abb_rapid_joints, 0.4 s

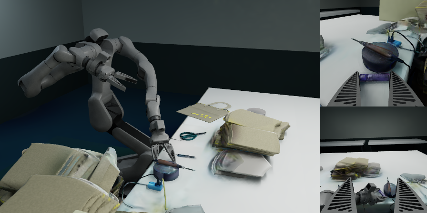R joints -136 -30 103 -167 135 -57 -37, 352 -334 385, 93 0 -38, -1 -100 -3, 119. L joints 19 -18 109 -43 -88 9 10, 564 -395 16, 47 -68 -56, -82 -57 0, 84. Camera 997 -1668 808, -32 88 -34, 94 34 0
T_ROB_R: MoveAbsJ [-136.3,-30.2,103.2,-167.3,135.3,-57.2,-37.1], vmax, fine, tool0;
T_ROB_R: g_MoveTo 119.1;
T_ROB_L: MoveAbsJ [19.0,-17.7,109.0,-42.6,-87.6,8.9,10.1], vmax, fine, tool0;
T_ROB_L: g_MoveTo 83.8;

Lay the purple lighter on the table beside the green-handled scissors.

T_ROB_L: MoveAbsJ [15.4,-11.7,107.6,-54.4,-89.3,10.4,15.3], vmax, fine, tool0;
T_ROB_L: g_MoveTo 76.4;
